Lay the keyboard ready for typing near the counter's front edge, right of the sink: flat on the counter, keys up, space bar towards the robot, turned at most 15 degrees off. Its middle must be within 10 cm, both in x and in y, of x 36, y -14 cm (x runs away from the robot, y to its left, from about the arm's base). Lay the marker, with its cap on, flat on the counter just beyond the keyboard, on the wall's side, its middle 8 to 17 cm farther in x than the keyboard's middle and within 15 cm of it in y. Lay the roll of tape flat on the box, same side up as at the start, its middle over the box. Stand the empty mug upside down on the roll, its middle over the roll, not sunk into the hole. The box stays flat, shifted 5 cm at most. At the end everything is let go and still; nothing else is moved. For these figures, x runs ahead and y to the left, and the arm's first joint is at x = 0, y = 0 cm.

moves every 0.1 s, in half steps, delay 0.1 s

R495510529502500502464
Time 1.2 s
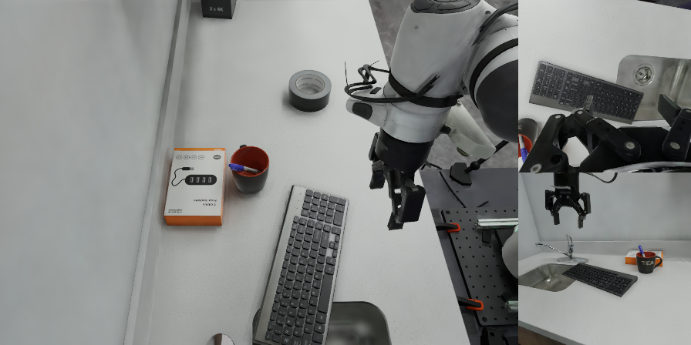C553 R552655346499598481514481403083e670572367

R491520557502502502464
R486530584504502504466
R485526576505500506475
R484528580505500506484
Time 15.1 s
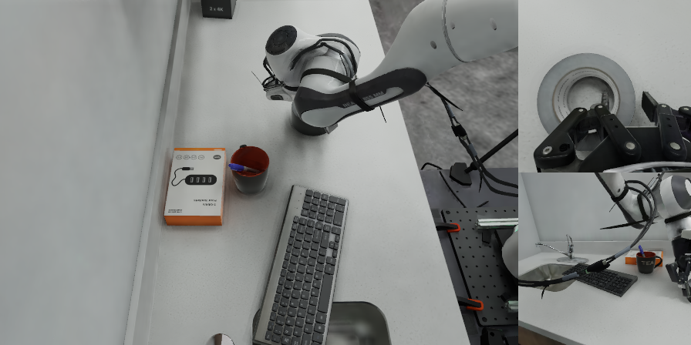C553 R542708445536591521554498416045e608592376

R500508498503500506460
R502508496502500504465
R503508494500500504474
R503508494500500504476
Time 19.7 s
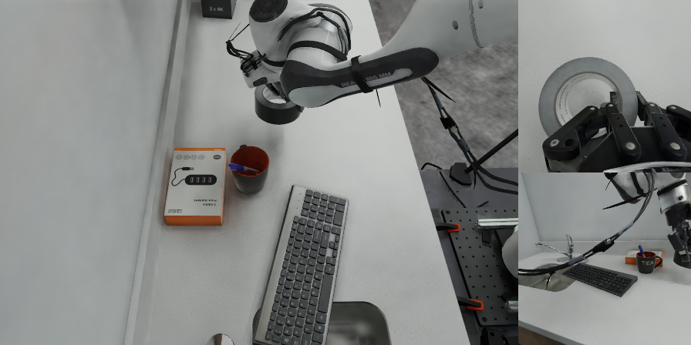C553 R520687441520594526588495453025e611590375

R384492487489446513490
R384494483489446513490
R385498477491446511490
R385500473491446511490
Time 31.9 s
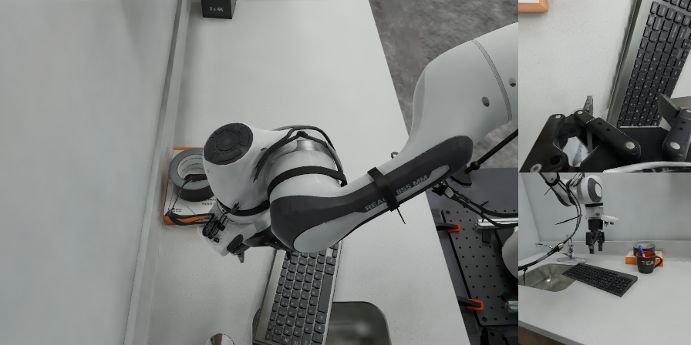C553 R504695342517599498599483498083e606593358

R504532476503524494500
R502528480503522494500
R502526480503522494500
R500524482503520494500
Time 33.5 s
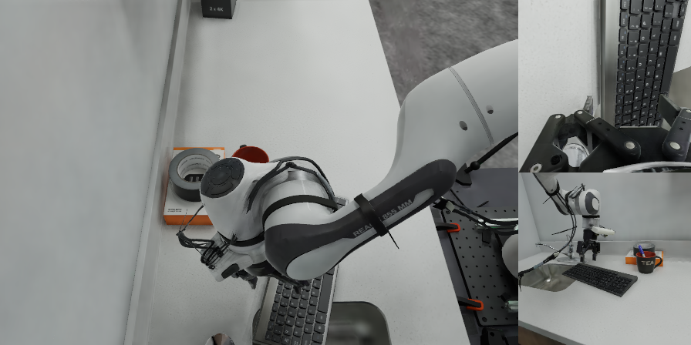C553 R509705332525596491594474479083e602597356

R490504505
R493502507
R495502509
R499500508
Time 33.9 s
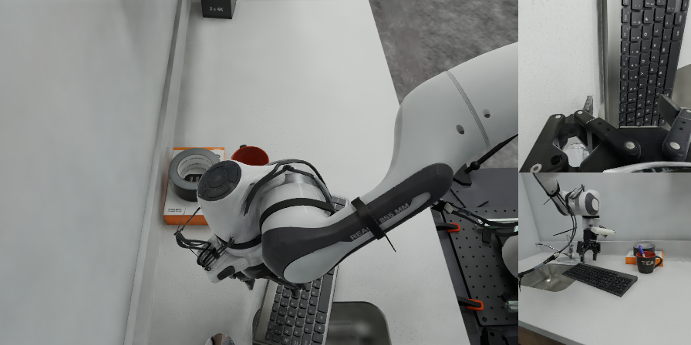C553 R508705332525597492594474476083e602598355

R501500508
R501498506
R502498504
hold
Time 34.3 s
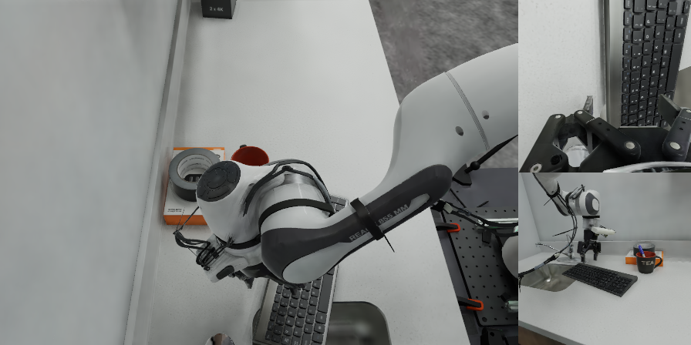C553 R507706333524597493594475476083e601598355

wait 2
R503526494500498500500
R505554487500496500500
R507558487
R505554489
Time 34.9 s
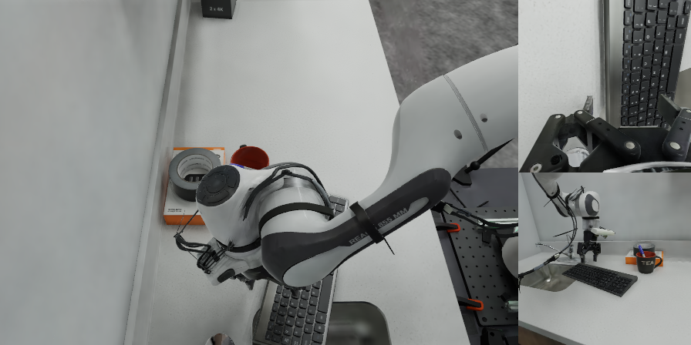C553 R508708332526596494594474477083e601599355

R509536491
R517518492
R525508492
R531502491
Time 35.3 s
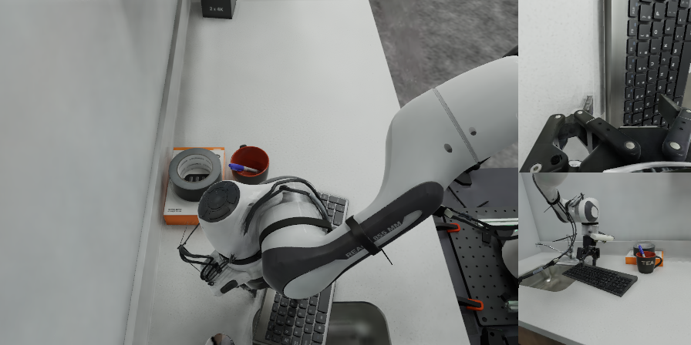C553 R509713331527596495594473478083e599600354

R549498487496492504500
R565496484496484504500
R579494482497474506500
R587494482497468506500
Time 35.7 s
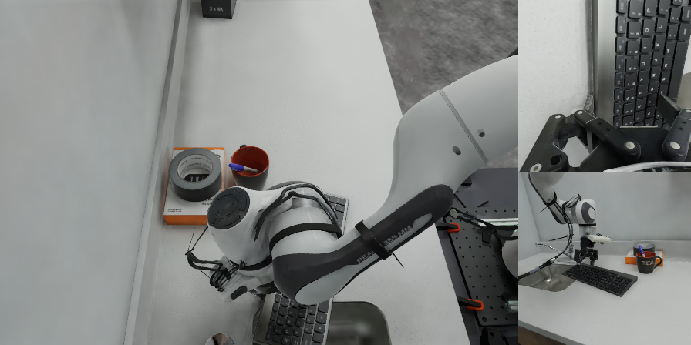C553 R514714329527596496594472481083e602598353

R599494484496466504500
R605496488494464505500
R608496494494464503500
R610498497494462503500
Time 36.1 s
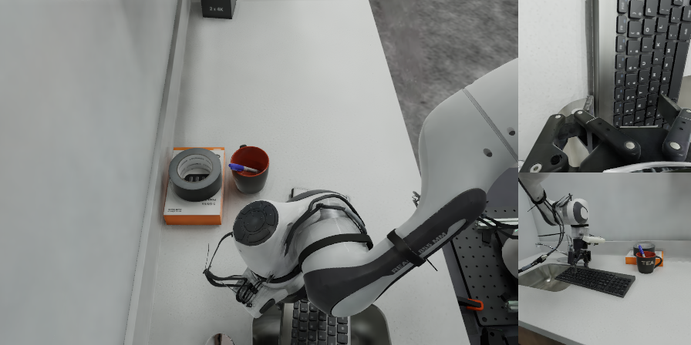C553 R524714327527596500596473495083e608592353

R611498501496462502500
R609498506496462502500
R609498508496462504500
R608498512496464504500
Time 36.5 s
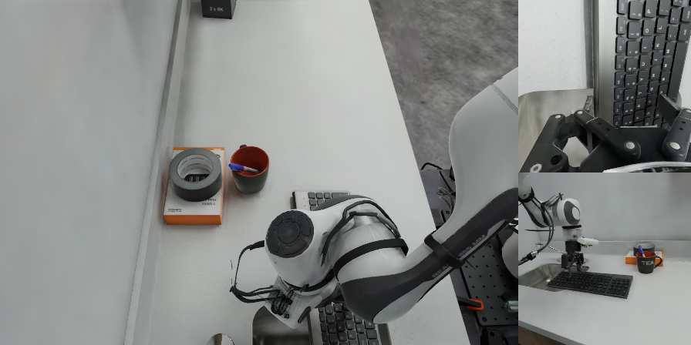C553 R535714326527596504595472511083e615587353

R606498516496464504500
R606498520494464505500
R603498524494462505500
R601496526494462505500
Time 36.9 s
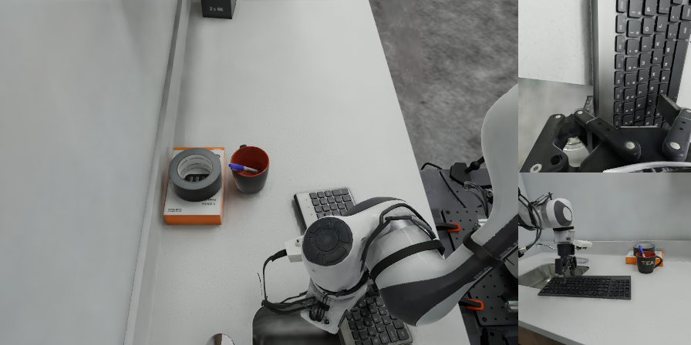C553 R547714328527596508592472526083e623582354

R593496527496464504500
R585498526496464504500
R573498523496472504500
R562500520496480504500
